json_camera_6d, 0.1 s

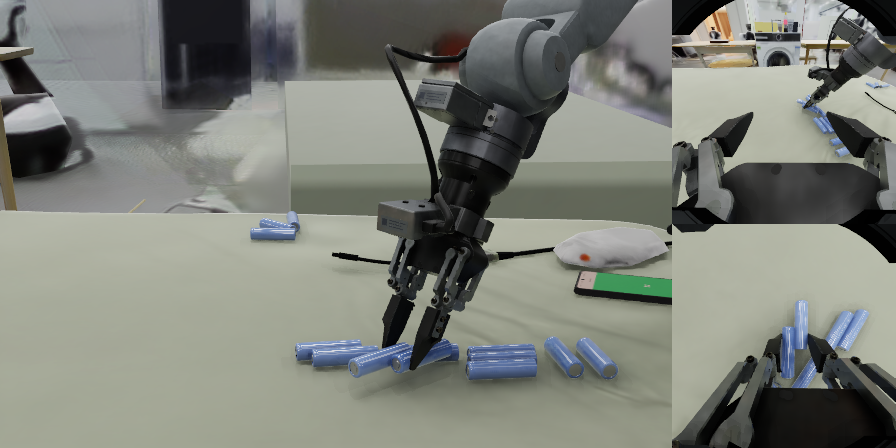R 62 119 856, -37 92 -9, -65 -19 74, 35. L 257 19 693, -94 20 27, 21 -27 94, 98. Camera 364, 0 -97 -25
{"right": {"position": [0.062, 0.119, 0.856], "rotation": [-0.663, -0.338, -0.668, -0.648, -0.188, 0.738], "gripper": 0.035}, "left": {"position": [0.257, 0.019, 0.693], "rotation": [-0.265, -0.941, -0.212, 0.214, -0.272, 0.938], "gripper": 0.098}}

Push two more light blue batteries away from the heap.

{"right": {"position": [0.059, 0.133, 0.858], "rotation": [-0.661, -0.342, -0.668, -0.646, -0.194, 0.738], "gripper": 0.028}, "left": {"position": [0.257, 0.019, 0.693], "rotation": [-0.265, -0.941, -0.212, 0.214, -0.272, 0.938], "gripper": 0.098}}
